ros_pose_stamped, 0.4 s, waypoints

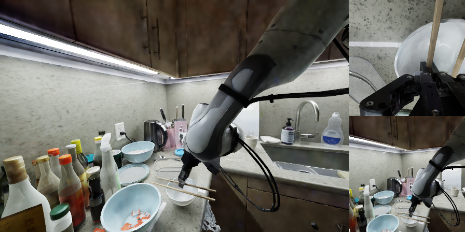R 608 125 218, 28 16 -95, -50 87 0, 6. Camera 261 405 571, 79 -59 -15, -60 -80 -5
pose: {position: {x: 0.6080, y: 0.1255, z: 0.2180}, orientation: {x: -0.254, y: 0.954, z: 0.040, w: 0.155}}
gripper: {position: 0.0064}

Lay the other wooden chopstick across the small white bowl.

pose: {position: {x: 0.6071, y: 0.1256, z: 0.2200}, orientation: {x: -0.252, y: 0.954, z: 0.041, w: 0.156}}
gripper: {position: 0.0004}
